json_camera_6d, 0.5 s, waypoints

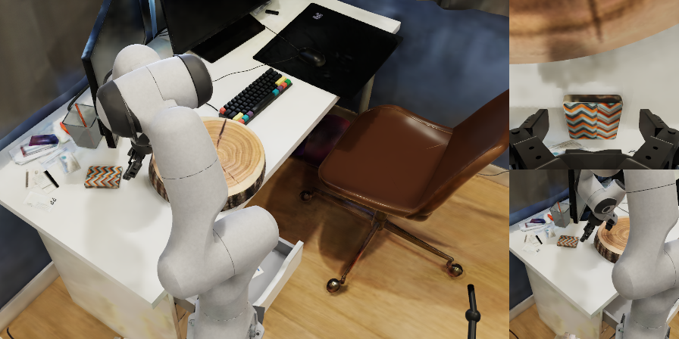R -372 -11 1650, -51 56 65, -1 76 -65, 85. Camera 1304, 0 -65 -76
{"arm": {"position": [-0.372, -0.011, 1.650], "rotation": [0.860, 0.341, 0.380, -0.011, 0.757, -0.654], "gripper": 0.085}}

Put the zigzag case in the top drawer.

{"arm": {"position": [-0.380, -0.010, 1.659], "rotation": [0.861, 0.344, 0.375, -0.017, 0.756, -0.654], "gripper": 0.085}}
